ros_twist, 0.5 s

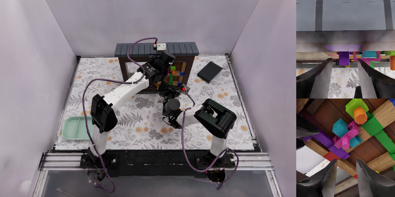R 381 -55 188, 98 -12 14, 1 -73 -69, 29. L 433 -14 248, 87 -1 -50, -1 -100 0, 40. Camera -179 23 949, 51 2 -86, 0 -100 -2

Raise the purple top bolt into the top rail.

right_twist: {linear: {x: 0.000, y: 0.000, z: 0.000}, angular: {x: 0.00, y: 0.00, z: 0.00}}
right_gripper: {position: 0.028}
left_twist: {linear: {x: 0.001, y: -0.001, z: 0.001}, angular: {x: 0.00, y: 0.00, z: -0.01}}
left_gripper: {position: 0.040}
